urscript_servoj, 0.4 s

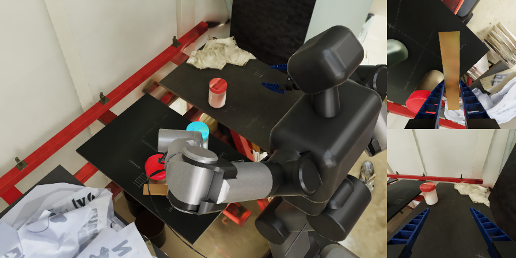R joints 29 -8 -32 -131 97 -50 33, 337 -326 129, 93 24 -26, 24 -97 -2, 102. L joints 37 133 29 -129 -79 -51 1, 292 301 117, 5 4 -100, -63 78 0, 36. Camera -157 756 1295, 38 -46 -80, -77 -64 0
servoj([0.5071, -0.1385, -0.5599, -2.2944, 1.6851, -0.8682, 0.5802]) # right
rq_move(0) # right
servoj([0.6378, 2.3185, 0.5104, -2.2508, -1.3822, -0.8853, 0.0231]) # left
rq_move(166) # left

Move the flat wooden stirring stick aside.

servoj([0.8656, 2.4636, 0.4642, -2.2537, -1.5410, -0.6175, -0.0714]) # left
rq_move(255) # left
